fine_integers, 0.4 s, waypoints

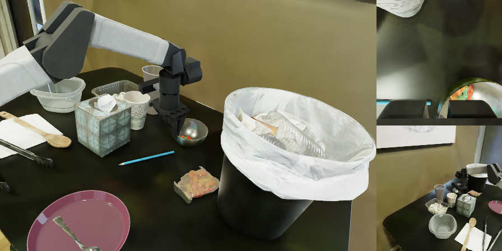R 532 -142 62, 18 6 -98, 96 -22 17, 2. Camera 55 -490 474, 71 46 -53, 62 -77 15
53182,-14191,6222,23877,19112,2728,223

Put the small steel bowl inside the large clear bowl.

53584,-14242,9503,23461,18870,3121,0
